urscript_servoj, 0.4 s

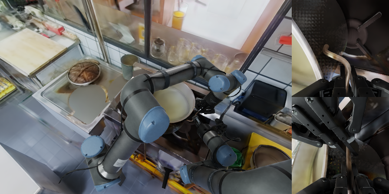R joints -46 -100 -151 45 90 65, 439 -62 193, 64 62 -45, -1 -58 -81, 9. L joints -119 -124 -65 -107 97 -35, 478 -68 193, -32 31 -89, 2 -94 -34, 9. Camera -88 -62 1006, 50 31 -81, 53 -85 0
servoj([-0.8000, -1.7482, -2.6350, 0.7778, 1.5640, 1.1322]) # right
rq_move(228) # right
servoj([-2.0708, -2.1590, -1.1277, -1.8754, 1.7010, -0.6155]) # left
rq_move(228) # left

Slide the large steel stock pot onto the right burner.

servoj([-0.8217, -1.7391, -2.6379, 0.7906, 1.5805, 1.1228]) # right
rq_move(255) # right
servoj([-2.0796, -2.1693, -1.1052, -1.8842, 1.6957, -0.6229]) # left
rq_move(255) # left
